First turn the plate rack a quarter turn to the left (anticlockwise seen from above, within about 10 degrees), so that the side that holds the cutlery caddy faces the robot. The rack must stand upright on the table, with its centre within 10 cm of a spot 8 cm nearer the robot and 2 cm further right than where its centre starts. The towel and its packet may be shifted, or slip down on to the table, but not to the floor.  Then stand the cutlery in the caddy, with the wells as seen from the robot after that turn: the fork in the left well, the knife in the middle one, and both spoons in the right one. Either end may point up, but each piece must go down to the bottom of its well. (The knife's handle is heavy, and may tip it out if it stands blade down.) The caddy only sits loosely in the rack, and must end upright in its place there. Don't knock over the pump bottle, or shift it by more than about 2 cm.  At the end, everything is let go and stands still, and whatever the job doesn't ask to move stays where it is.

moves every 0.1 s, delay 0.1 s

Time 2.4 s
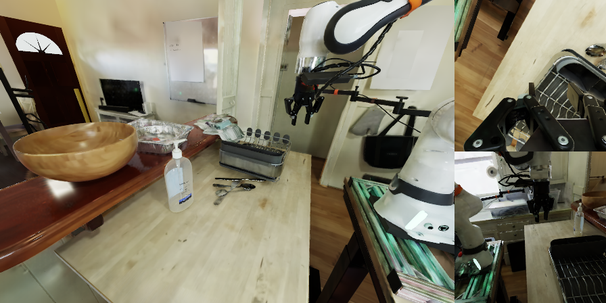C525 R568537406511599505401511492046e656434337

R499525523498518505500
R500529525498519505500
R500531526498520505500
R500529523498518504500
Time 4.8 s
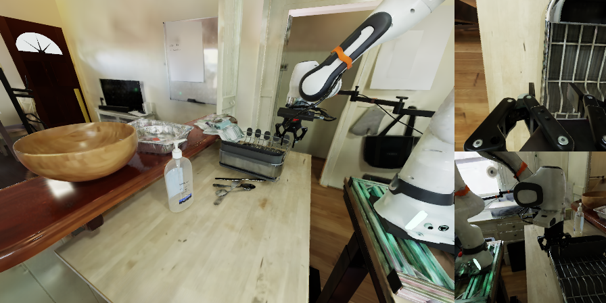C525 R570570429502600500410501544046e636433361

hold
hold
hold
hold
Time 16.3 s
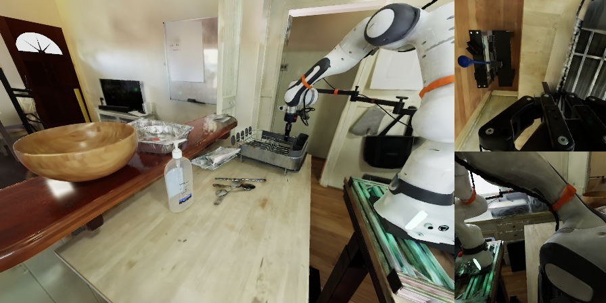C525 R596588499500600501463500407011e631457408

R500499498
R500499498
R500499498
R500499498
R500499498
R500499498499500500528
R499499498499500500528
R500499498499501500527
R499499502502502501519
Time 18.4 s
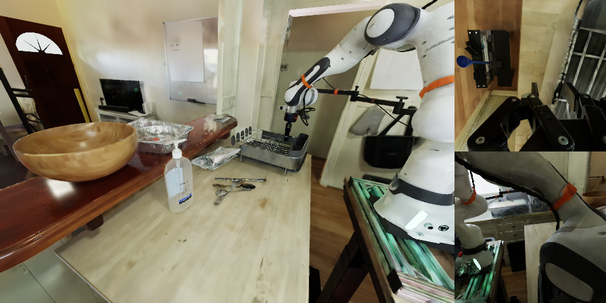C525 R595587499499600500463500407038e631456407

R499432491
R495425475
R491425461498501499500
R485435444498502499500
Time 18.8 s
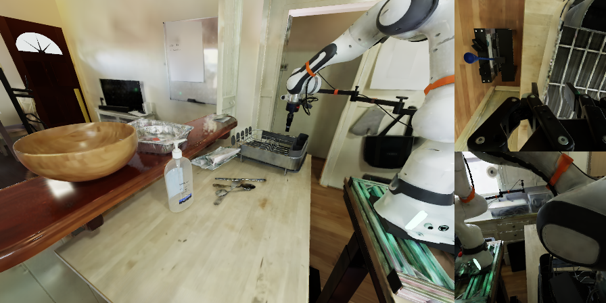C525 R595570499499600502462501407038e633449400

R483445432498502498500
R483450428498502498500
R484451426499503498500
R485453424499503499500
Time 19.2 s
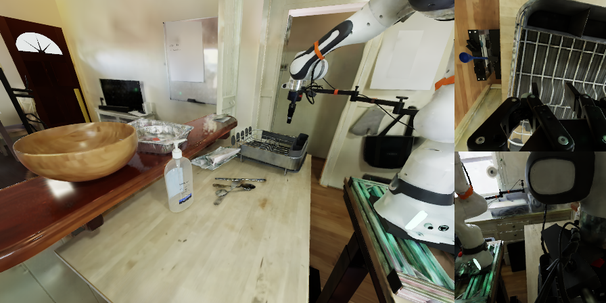C525 R588554483499600501460501408038e635440384

R485455424499503499500
R492468444498502498500
R498480465
R502492484
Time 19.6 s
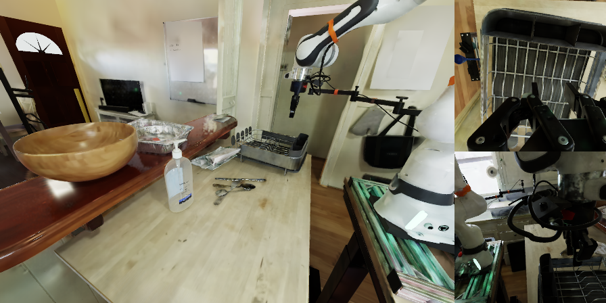C525 R583542464499600502458501409038e638434367

R503498494
R502500497
hold
hold
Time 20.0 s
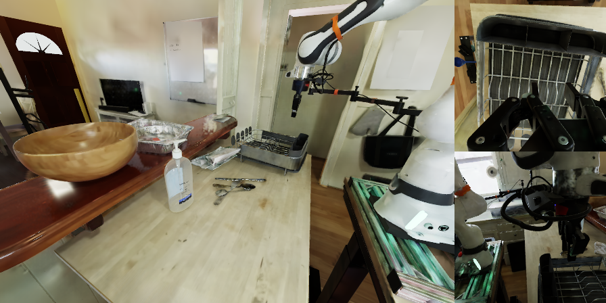C525 R584541461500600501457500410038e639433364

R498498502
R497498502
R497498503
R498499503
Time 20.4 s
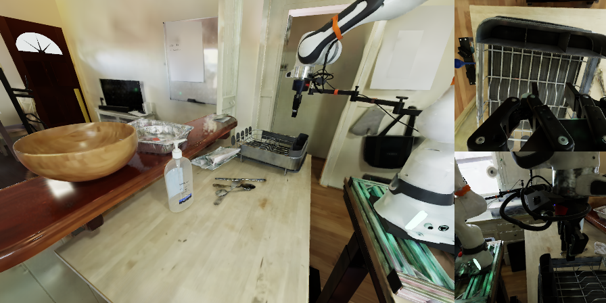C525 R584540461500600500457500410038e639433364

R498500502
R499501502
R499502501
hold
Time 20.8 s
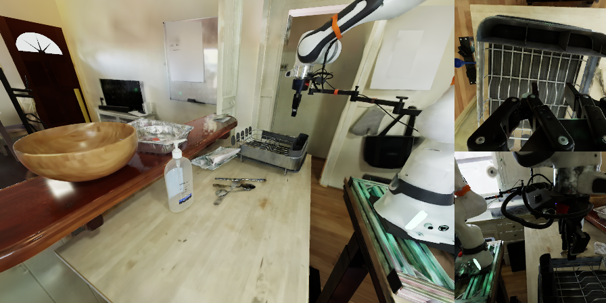C525 R584540461500600500457500410038e638433364

hold
hold
hold
hold
R492505492501498501483
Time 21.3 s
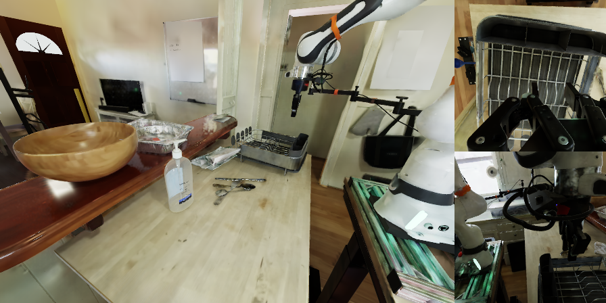C525 R584540461500600499457500410038e638433365

R483511484501495502483
R474518475502493503486
R470523470502491503494
R468526468503490504500
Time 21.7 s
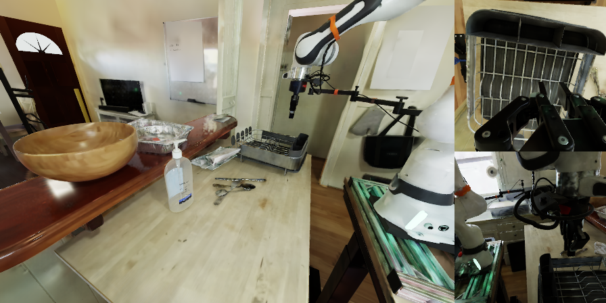C525 R579543457499600499461499408021e638433364

R477521475503492504500
R478520476503492504500
R477520476503492504500
R473522473504490504500
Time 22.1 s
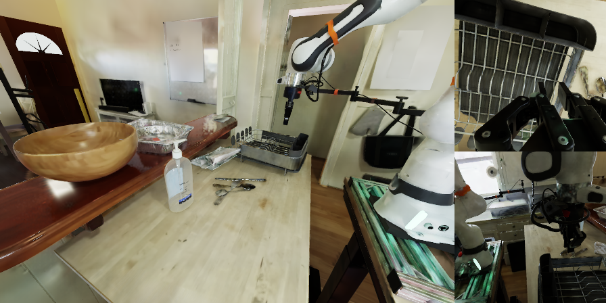C525 R570549449497600499467498406021e636433363

R478519477503491504500
R477520476503491504500
R476521476503491505500
R473523473503490505500
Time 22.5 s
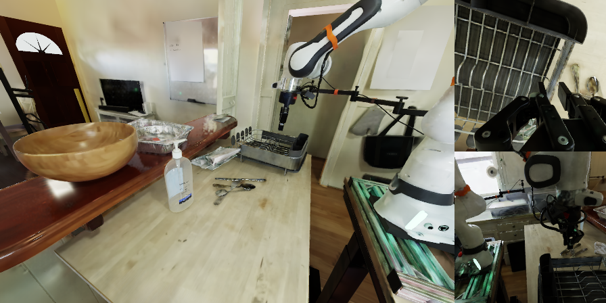C525 R562554441495600500474499403021e635434363

R478520477503491504500
R477521476503491504500
R476521476502490505500
R472523473502490505500
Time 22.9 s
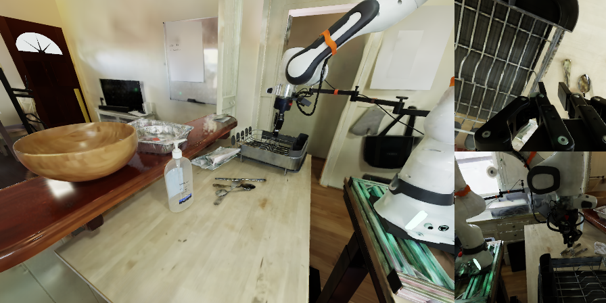C525 R555559434493600500481499402021e633434364

R478519478502491504500
R477520477502491504500
R476522476502491504500
R473524473503490505500
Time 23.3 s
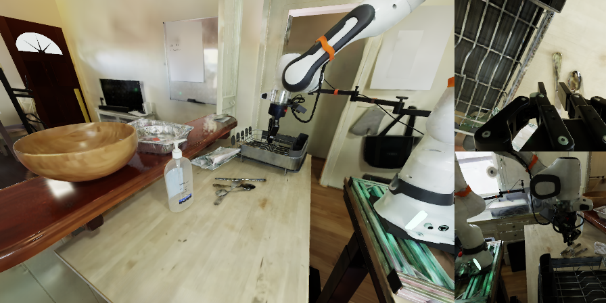C525 R547565427490600499489498401021e630435366

R478521477502492504500
R478522477502492504500
R476522477502492504500
R473524474502491505500
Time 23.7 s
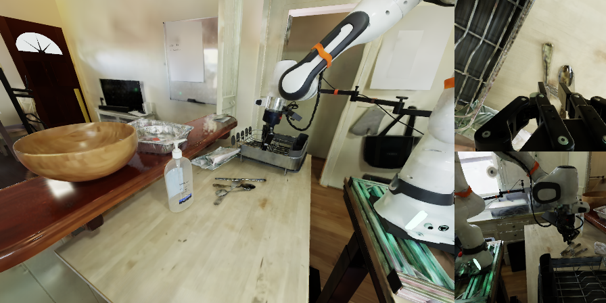C525 R539571419488599498496498400021e626437369

R478521479502492504500
R477522479503492503500
R476524479503492503500
R472526477503491504500
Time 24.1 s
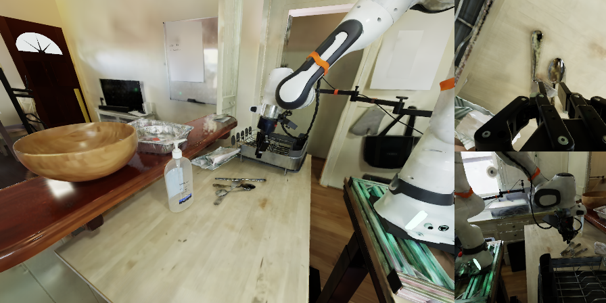C525 R532577411485599497502497400021e621439372

R476522481503493503500
R474523481503493503500
R473525481503493503500
R471527480503493503500
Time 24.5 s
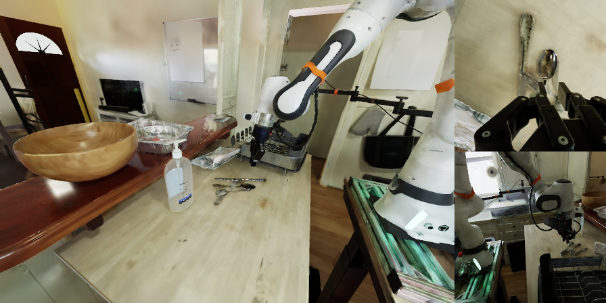C525 R526583404483598496509498400021e616442375

R475524483502494503500
R478523486502495502500
R481521491503496502500
R484519493503496502500
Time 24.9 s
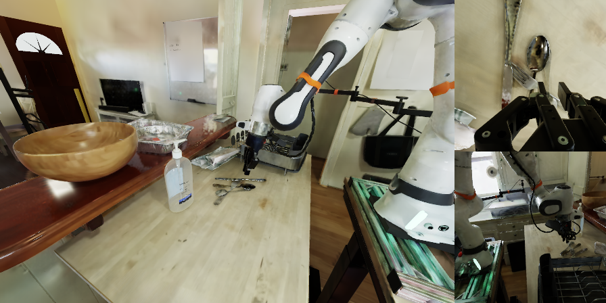C525 R519590397482598494513497401021e610446379

R486517494503496502500
R488514495503497502500
R490512497504497502500
R491510498504497502500
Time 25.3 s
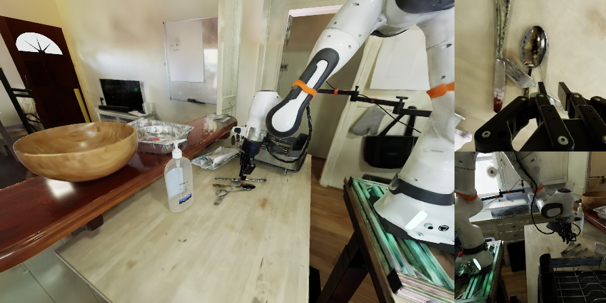C525 R515594394481598494515496401021e606449381

R492509498504497502500
R493508498504497502500
R493508498504497502500
R495507499503497502500
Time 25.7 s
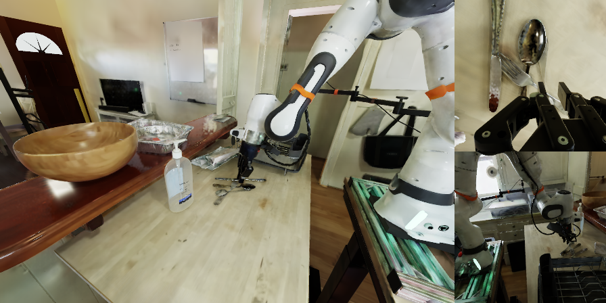C525 R513596393481598494516497401021e603451381

R496505501503498501500
R497504502503498501500
R498502502504498501500
R499502502504498501500
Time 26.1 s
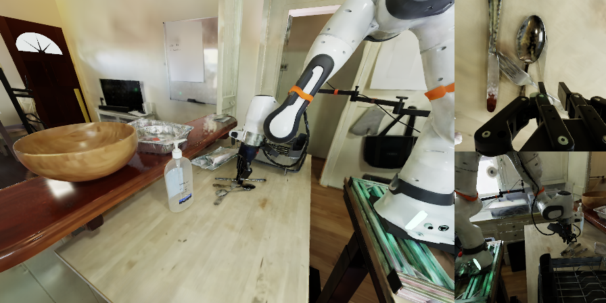C525 R512597392480598493516497401021e602452381

R500502502504498501500
R500501501503498501500
hold
hold
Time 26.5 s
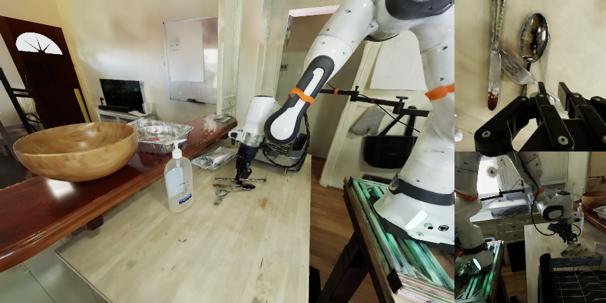C525 R511597392480598496518499402021e601452380

R503501500
R503500500
R503500500
hold
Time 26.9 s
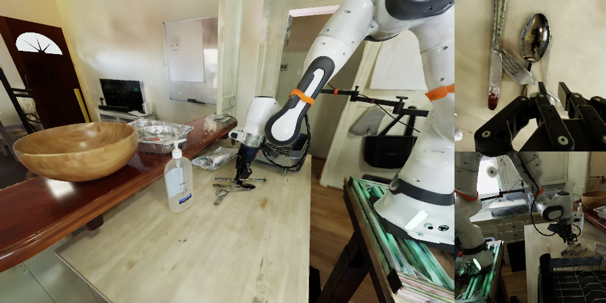C525 R512598393480598496519500402021e601452380

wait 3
R502508500500497500500
R503516500500495500500
R503521500500493500500
R502524501499493500500
